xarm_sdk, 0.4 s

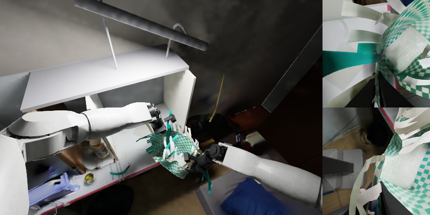R 431 -93 142, -7 56 -82, 99 -6 -12, 13. L 629 48 210, 5 -29 -96, -96 -27 3, 6. Base. Camera 155 61 958, 67 -1 -74, -2 -100 0
right.set_servo_cartesian([430.9, -93.3, 142.4, -171.4, -33.7, 81.8])
right.set_gripper_position(126)
left.set_servo_cartesian([628.6, 48.2, 209.9, 178.4, -17.1, -74.1])
left.set_gripper_position(56)
base.move(0.0, 0.0, 0.0)

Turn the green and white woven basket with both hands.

right.set_servo_cartesian([423.0, -43.0, 141.1, -171.3, -34.1, 65.8])
right.set_gripper_position(0)
left.set_servo_cartesian([649.1, 41.2, 212.5, 178.2, -17.0, -90.2])
left.set_gripper_position(0)
